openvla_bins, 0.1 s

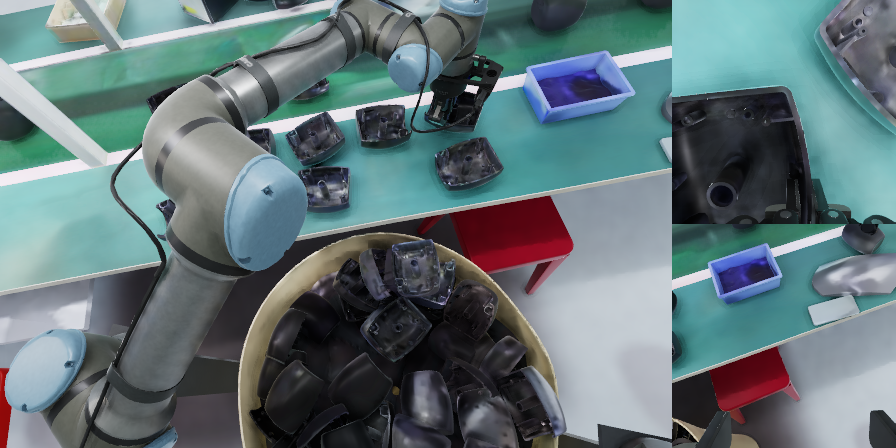R 596 -74 318, 15 -13 98, 98 14 -13, 87. L 250 -240 860, 15 42 89, -49 82 -30, 10. Camera 766, -10 -39 -91

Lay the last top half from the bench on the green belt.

128 128 128 128 128 128 254 127 125 121 128 128 128 0
